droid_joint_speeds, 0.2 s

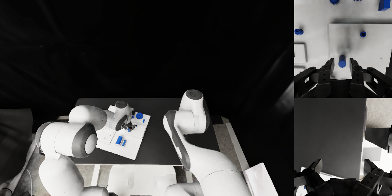R joints 0 -41 -1 -152 0 112 46, 334 -258 313, 0 0 -100, -100 3 0, 85. L joints 3 18 -20 -136 13 152 -53, 482 92 61, 0 0 -100, -33 -94 0, 32. Camera -62 -61 1132, 62 0 -79, -3 -100 -2

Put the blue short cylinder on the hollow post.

[0.00, 0.00, 0.00, 0.00, 0.00, 0.00, 0.00, 0.00, -0.03, 0.08, 0.04, 0.01, 0.05, 0.06, -0.04, 0.62]
